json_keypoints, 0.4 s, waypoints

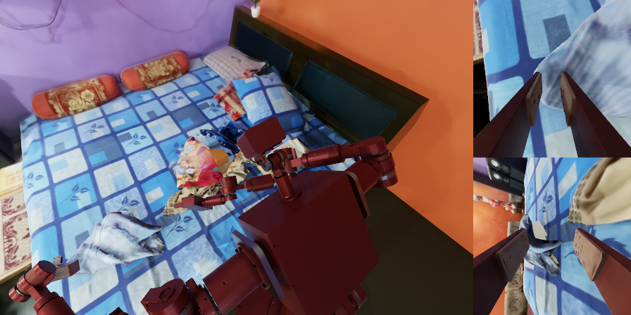R 465 227 123, 58 65 -49, -9 -54 -83, 48. L 515 737 100, 51 -9 -86, -29 -95 -8, 19. Camera -87 306 1127, 50 -38 -78, -59 -81 1
{"right": {"points": [394.6, 149.2, 181.9, 467.6, 245.8, 151.8, 461.5, 208.8, 95.1]}, "left": {"points": [454.1, 747.1, 202.6, 509.3, 718.4, 98.2, 520.6, 755.4, 101.2]}}

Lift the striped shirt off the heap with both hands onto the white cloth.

{"right": {"points": [386.5, 140.1, 217.1, 459.4, 236.8, 187.2, 453.4, 199.8, 130.2]}, "left": {"points": [450.2, 747.5, 238.6, 503.1, 711.9, 133.4, 519.0, 763.2, 137.8]}}
